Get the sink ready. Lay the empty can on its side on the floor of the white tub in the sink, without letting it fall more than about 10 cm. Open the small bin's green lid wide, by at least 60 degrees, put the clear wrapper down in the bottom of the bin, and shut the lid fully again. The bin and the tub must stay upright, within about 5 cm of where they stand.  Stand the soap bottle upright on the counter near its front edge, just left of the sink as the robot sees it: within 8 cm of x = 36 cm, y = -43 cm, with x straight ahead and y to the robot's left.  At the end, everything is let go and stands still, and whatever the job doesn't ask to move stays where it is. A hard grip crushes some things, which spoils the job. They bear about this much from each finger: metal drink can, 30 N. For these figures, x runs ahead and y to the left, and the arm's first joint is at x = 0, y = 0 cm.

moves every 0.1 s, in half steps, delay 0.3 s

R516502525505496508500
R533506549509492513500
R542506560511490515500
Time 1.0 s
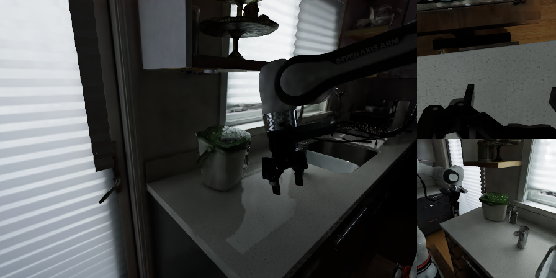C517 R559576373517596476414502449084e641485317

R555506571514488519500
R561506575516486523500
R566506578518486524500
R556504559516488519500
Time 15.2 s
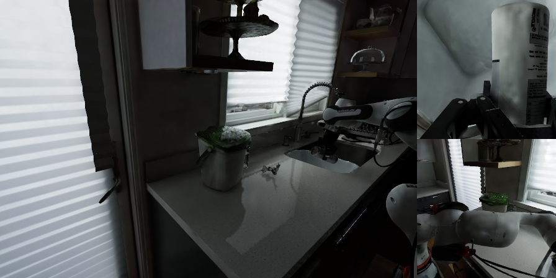C517 R669612530488598514509515402050e666536401

R520566522509500485500
R522578522509500485500
R516562521507500487500
R514566521507500489500
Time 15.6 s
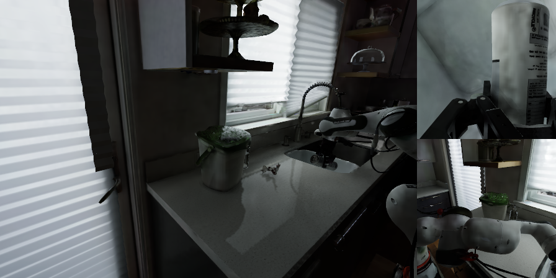C517 R672624531495599514511515402050e666541404

R514570521507500489500
R516574525509500489500
R514580525509500493500
R512576525510502495500
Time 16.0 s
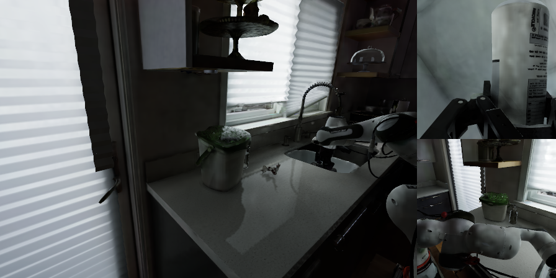C517 R673636532500599514513514402050e665547405

R512566523510502495500
R512552523510502495500
R510540523508502497500
R510528523508502497500
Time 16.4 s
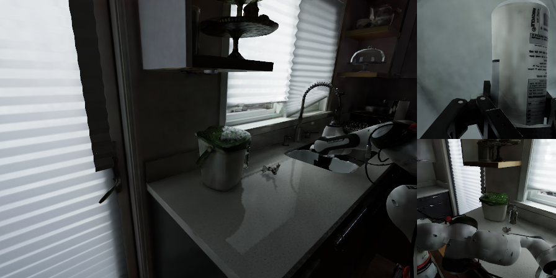C517 R673648532502599514513514402050e665553407

R510522525510502497500
R512518523510500495500
R512516523510500495500
R510514521508500497500
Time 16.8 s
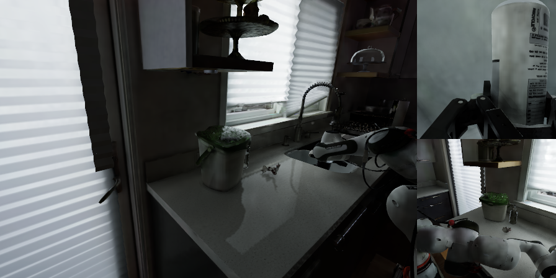C517 R673656532503599514513514402050e664558408

R510514521508500497500
R510512521508500497500
R510508519508500497500
R510502519508500497500
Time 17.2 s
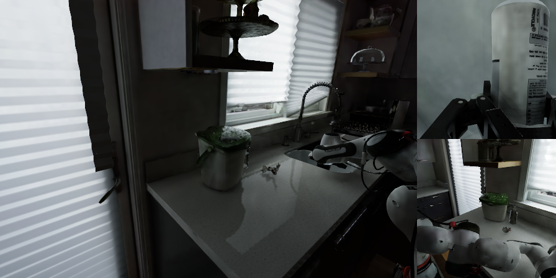C517 R674659532503599514513514402050e663561408

R512498519508498495519
R512496519508498495519
R510494519508498497515
R510496517508498497507
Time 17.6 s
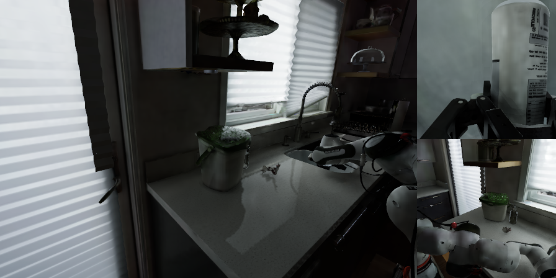C517 R673661532503599514512514402051e663562409

R507498515508498497500
R505500510
R502502504
hold
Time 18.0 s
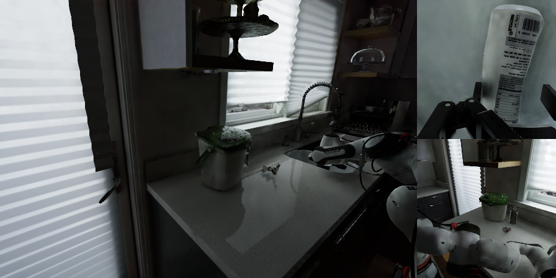C517 R674660534504599516513516402068e663563409

hold
hold
hold
hold
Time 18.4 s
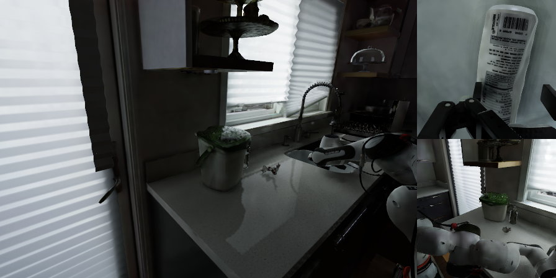C517 R675660535504598518514518402068e663563409

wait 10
R500496500
R500496500
R500462500
R500430500
R500388496
R499358490
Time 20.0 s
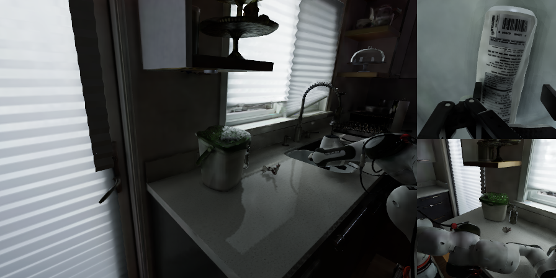C517 R675661535504598519513518403068e663562408

R496342476494504503516
R493338467492506505516
R488344455491510511513
R481352446492512517500
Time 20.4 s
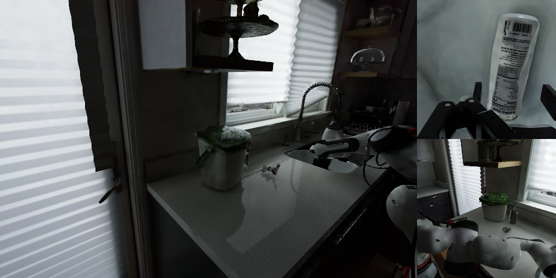C517 R675645537503598521514521403070e665555407

R476356438492514523500
R474358434492516525500
R463364427492516525500
R450368422493516527500
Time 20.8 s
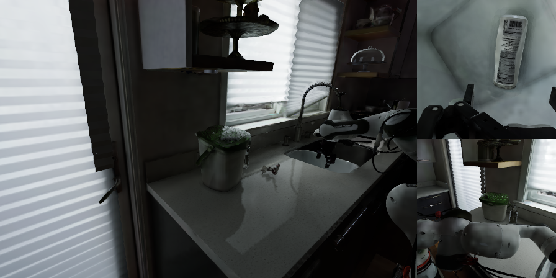C517 R674620535500598521509521403084e668541402

R429384410493516527500
R414398402493514527500
R411428404492512523500
R415454410492510519500
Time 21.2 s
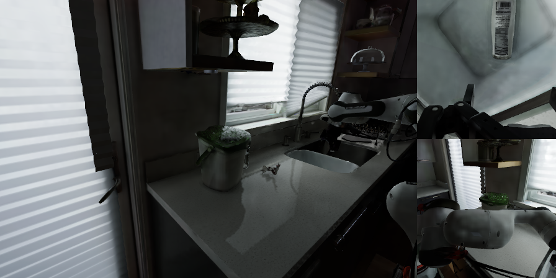C517 R669598527489597522499522402084e673528393

R420470419494510519500
R440482441497508514500
R443482447497508514500
R439480448499508514500
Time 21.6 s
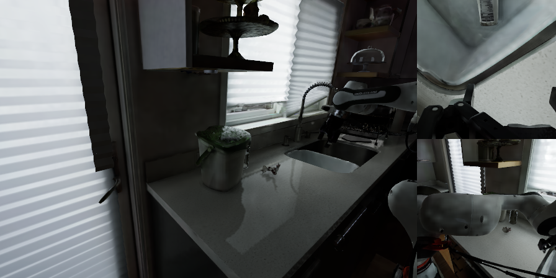C517 R656586516479596520493519402084e676517383

R428474445500508516500
R445476455499508514500
R445474453499508514500
R441472453500508516500
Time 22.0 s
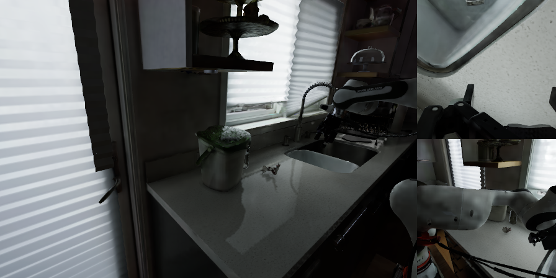C517 R646584508473594520489517402084e677512376

R431470448500508518500
R446474461499508514500
R446472459501508514500
R440470459502510516500
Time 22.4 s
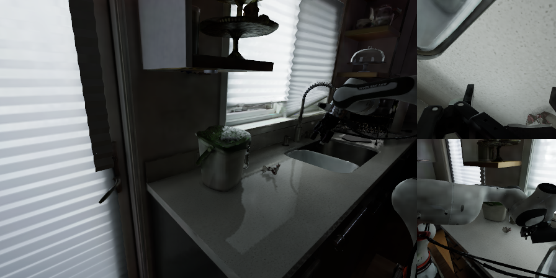C517 R637581500468593519487516402084e677508370

R431466452502510518500
R446470463500508516500
R446470463500508516500
R442466463502508518500
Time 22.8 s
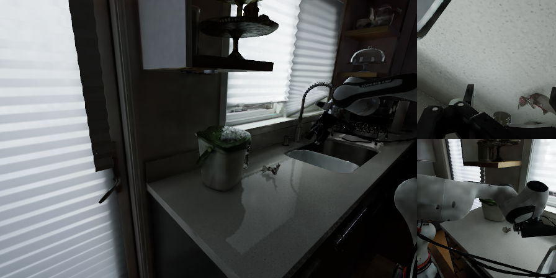C517 R627578493463591520484515402084e678505364

R432462458502510520500
R447466467502508518500
R444466465502508518500
R440462465502508520500
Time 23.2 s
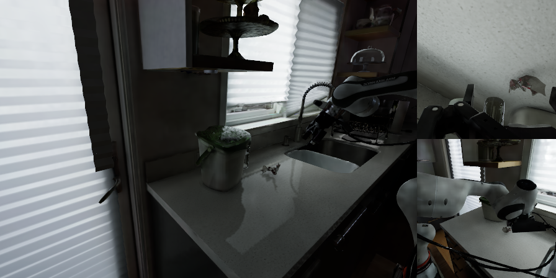C517 R618576486458588520481513403084e678503359

R430456458502508524500
R443460469502506522500
R441458467502506524500
R436454464502508526500
